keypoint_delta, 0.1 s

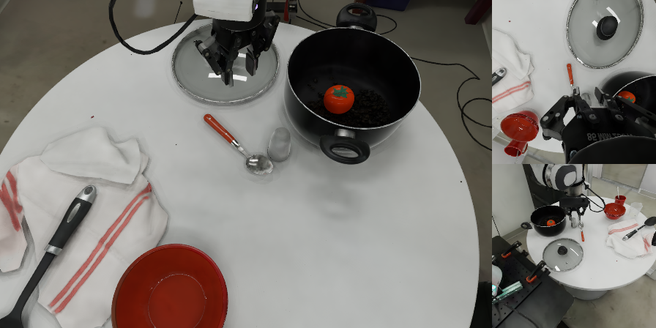R -10 406 374, -1 100 -1, 83 1 56, 42. Camera 549, 0 89 45, 100 0 0

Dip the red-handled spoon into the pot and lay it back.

R463558474511500500494498508
